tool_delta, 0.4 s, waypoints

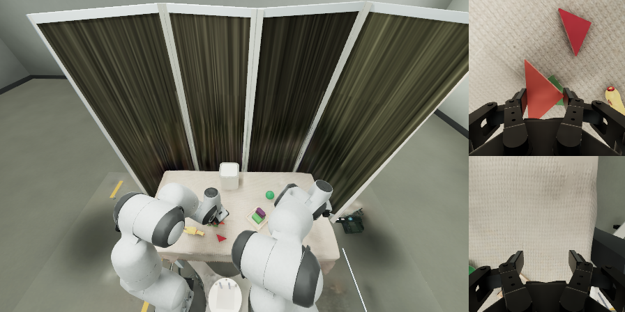R 375 954 428, -1 100 0, -5 0 -100, 61. L -119 1098 485, 0 100 -1, -71 0 -71, 47. Camera 1147, 0 72 69, 100 0 0

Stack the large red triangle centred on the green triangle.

R500500500 L494511521501499489460
